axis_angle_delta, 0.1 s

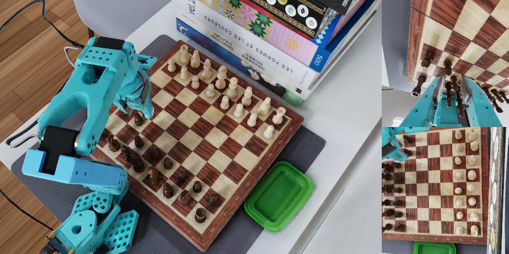R 141 68 69, 1 -1 -100, 46 -89 1, 21. Camera -4 -174 548, 33 30 -89, 66 -75 -1

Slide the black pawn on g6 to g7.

position: 0.1 0.1 -1.5; rotation: 0.58 -0.66 0.47 0.2; gripper: 2.1
